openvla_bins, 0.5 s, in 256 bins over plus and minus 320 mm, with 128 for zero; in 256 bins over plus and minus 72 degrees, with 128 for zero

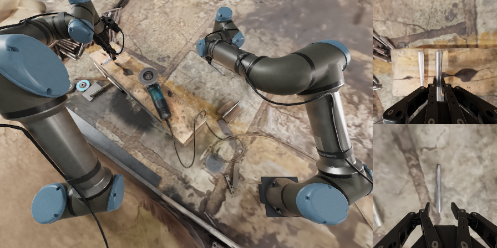R 175 -419 1015, 0 33 94, -74 63 -22, 60. L -410 -374 865, 0 33 94, 74 64 -22, 15. Camera 873, 0 -33 -94

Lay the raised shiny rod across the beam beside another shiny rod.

129 130 132 128 128 128 111 128 129 132 128 128 128 1
